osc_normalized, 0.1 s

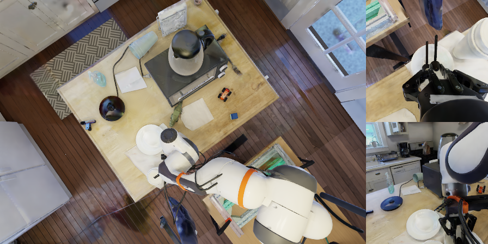R 386 270 50, -35 22 -91, 54 84 -1, 29. Camera 493 142 1126, 3 -3 -100, -62 -78 1

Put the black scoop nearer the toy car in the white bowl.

[0.000, 0.000, 0.000, 0.004, 0.001, -0.005, 0.99]
